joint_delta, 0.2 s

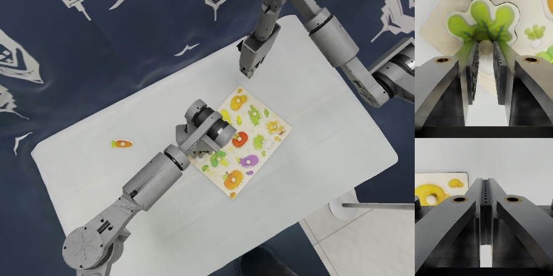R joints -36 86 92 -59 21 110 -2, 584 -233 70, 0 1 -100, 32 -95 -1, 0. L joints 2 103 -14 -46 -87 86 -45, 449 22 25, -6 6 -100, -44 -90 -3, 12. Camera 312 63 838, 20 -11 -97, -49 -87 0

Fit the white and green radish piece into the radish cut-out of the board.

R500502499499499500503500 L500500500500500500500499
